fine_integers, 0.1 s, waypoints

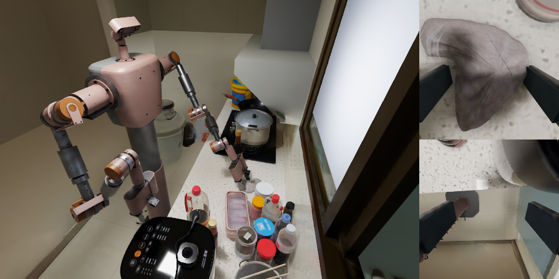R 306 -408 194, 2 2 -100, 1 -100 -2, 78. L 628 57 16, 47 -4 -88, -9 -100 0, 78. Camera 718 -812 907, -28 78 -56, 94 34 0
30581,-40818,19448,-31239,-161,-391,7800,62818,5702,1645,30277,-1395,7576,7800

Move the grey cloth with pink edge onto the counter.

30588,-40806,19441,-31242,-171,-394,7800,62875,5740,1356,30317,-1303,7414,7800
